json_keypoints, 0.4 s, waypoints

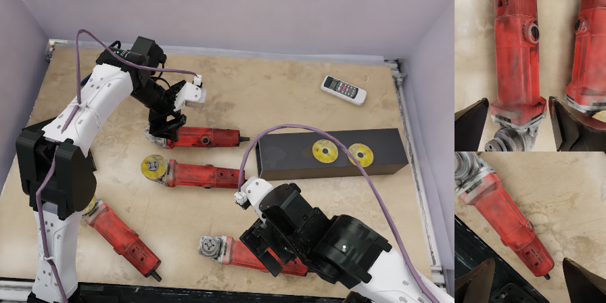R 152 -134 152, 28 32 -91, 75 -66 0, 73. L 443 104 92, -7 -58 -81, -99 -2 10, 70. Camera 42 -24 822, 41 -1 -91, 3 -100 2
{"right": {"points": [117.6, -172.1, 260.6, 116.6, -103.4, 151.8, 186.5, -165.2, 152.0]}, "left": {"points": [450.7, 173.9, 189.4, 397.9, 103.2, 96.5, 487.3, 105.1, 87.7]}}

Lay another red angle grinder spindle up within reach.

{"right": {"points": [117.6, -172.1, 260.6, 116.4, -103.2, 151.7, 186.7, -165.4, 152.0]}, "left": {"points": [455.3, 159.4, 163.0, 407.4, 87.8, 68.3, 496.2, 90.4, 63.2]}}
